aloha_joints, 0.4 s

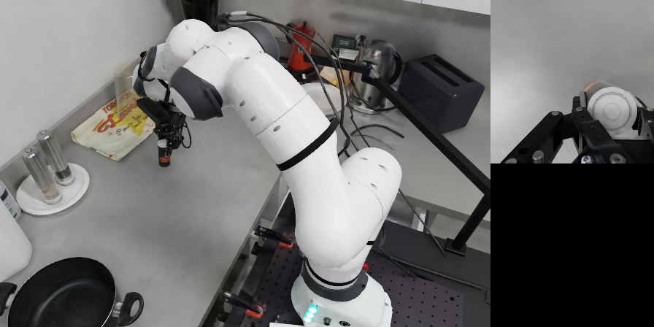R joints -12 52 -23 -89 51 128 53, 623 -288 106, 19 33 -93, 90 -44 3, 41. Camera -7 456 984, 29 -64 -71, -91 -41 0
[-0.216, 0.914, -0.396, -1.552, 0.886, 2.226, 0.924, 0.47]

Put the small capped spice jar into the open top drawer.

[-0.321, 0.694, -0.388, -1.837, 1.025, 2.182, 0.813, 0.02]
